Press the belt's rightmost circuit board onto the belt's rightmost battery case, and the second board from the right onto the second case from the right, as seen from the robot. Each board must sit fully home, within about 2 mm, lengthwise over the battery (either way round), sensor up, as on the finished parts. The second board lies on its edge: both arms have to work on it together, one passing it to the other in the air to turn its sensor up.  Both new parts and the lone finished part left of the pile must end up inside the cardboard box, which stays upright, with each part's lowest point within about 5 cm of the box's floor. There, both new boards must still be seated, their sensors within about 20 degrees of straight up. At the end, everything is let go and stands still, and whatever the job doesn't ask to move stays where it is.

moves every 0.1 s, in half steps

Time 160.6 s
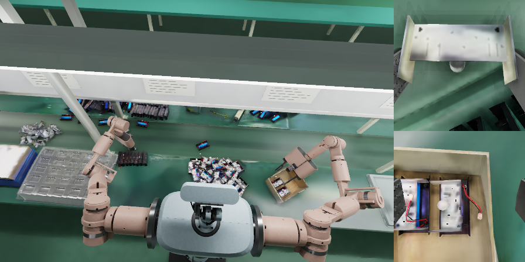C556 R630789370452585478455498589081e680735322 L392818425502600505584501446070e376744353

R404480536507506530500 L500500500500500500460
R380476544510508536500 L500486500498500500460
R366472548512508540500 L500472500
R362472548512508542500 L514436501492492492490
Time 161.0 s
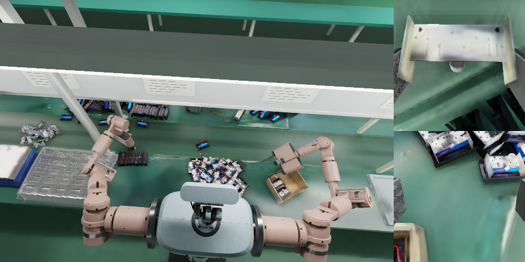C556 R605783379431571487463480591081e673743324 L392814424503600502585499447070e377742355

R362472548510508542500 L524408499485484485490
R362472548510508540500e426572511 L554388502477476477490
R360470548510510540500e416576510 L578386496469472473490
R360470548512510542500 L604394495469470471490
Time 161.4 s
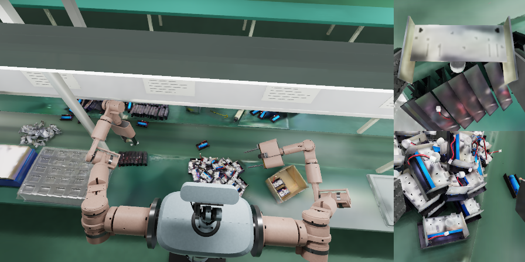C556 R577777390413550498477464591081e659756326 L404794423520597486591476466070e384728366

R362470548512508542500 L616406493469468471490e575422555
R362470548510508542500 L626420490467468469490e576430545
R360468548510510542500 L634430488466468467490
R372470544508508538500 L637438484466466467490
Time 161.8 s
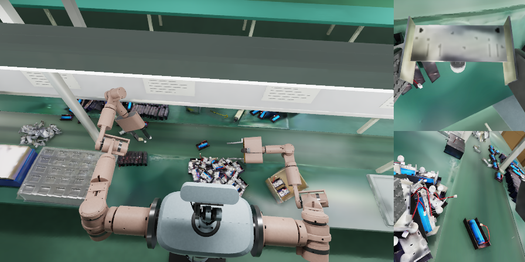C556 R550772401403523507495452588081e640767328 L429779420545584472588452499070e397716374

R384474537506506534500 L635446482467466469490
R417484524503504520500e416520504 L635456480466466467490
R444494509500502508500e444512501 L637462478466466467490
R476498503 L637474474466466467490
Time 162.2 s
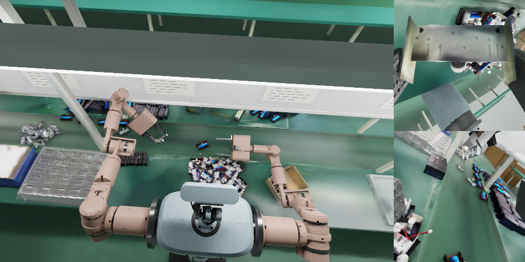C556 R534769405401510510503450587081e626771329 L457769417570564469571439535070e405724373

R492500500 L639478474468466465490
L639484472468464465490
L639488470466464465490e597628434
L641494468468464463490e612620417
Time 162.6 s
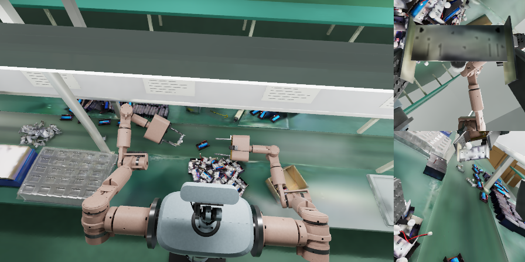C556 R534769405401510510503450587081e625771329 L485765412590538479542438566070e419748361

L641498468468462461490
L627508470470466465490
L613516471471470469490
L577514478479478479490
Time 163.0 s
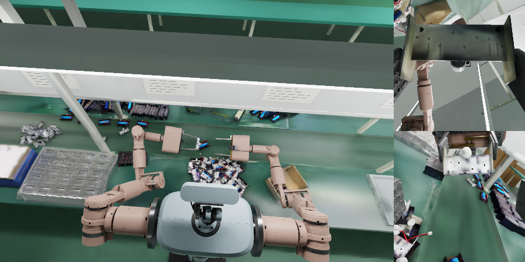C556 R534769405401510510503450587081e625771329 L509767407599514496511447584070e439765343

L547512484487486487490e513540441
L522506495494494494490e485526471
L506510494
hold
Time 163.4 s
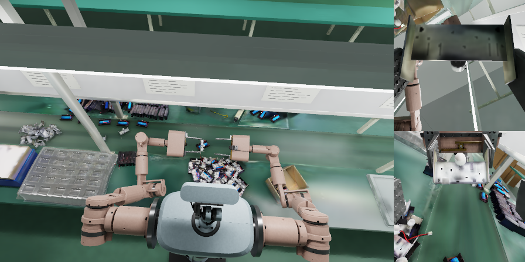C556 R534769405401510510503450587081e625771329 L513768405600510500505450587070e440770337

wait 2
R484502503
R468504503
R442504507
R422504510
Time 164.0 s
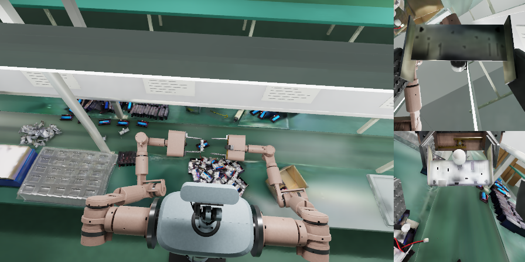C556 R526770406401511511504450587081e620771330 L513768405600510500505450587070e440770337

R428502507
R444502505
R460502504
R468500501
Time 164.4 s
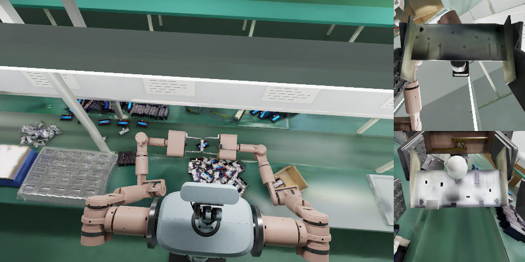C556 R516771408401510510504450587081e613770331 L513768405600510500505450587070e440770337

R482500501
R494500500
hold
hold
